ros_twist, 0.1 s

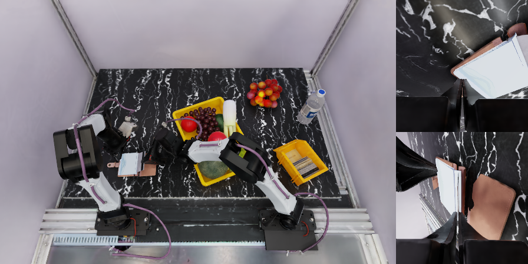R 235 246 38, 23 79 -57, 3 -59 -80, 1. L 257 363 15, 1 -19 -98, -55 -82 15, 0. Camera -172 14 963, 50 1 -86, 0 -100 -1

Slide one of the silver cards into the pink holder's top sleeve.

right_twist: {linear: {x: 0.007, y: 0.002, z: 0.050}, angular: {x: 0.00, y: 0.00, z: 0.00}}
right_gripper: {position: 0.000}
left_twist: {linear: {x: -0.002, y: -0.001, z: -0.003}, angular: {x: 0.00, y: 0.00, z: 0.00}}
left_gripper: {position: 0.000}
